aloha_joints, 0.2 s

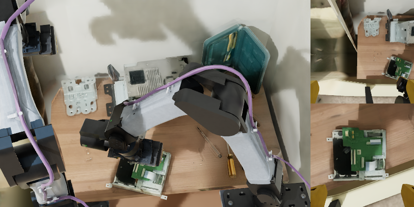R joints 70 117 69 -44 23 88, 176 53 176, 35 -18 -92, -32 -95 6, 77. L joints 13 76 98 -84 6 10, 269 282 500, 46 0 -89, 2 -100 1, 93. Camera -420 69 1242, 57 -6 -82, -10 -100 0
[0.223, 1.329, 1.703, -1.469, 0.102, 0.178, 1.00, 1.218, 2.044, 1.198, -0.776, 0.402, 1.543, 0.83]

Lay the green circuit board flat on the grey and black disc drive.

done
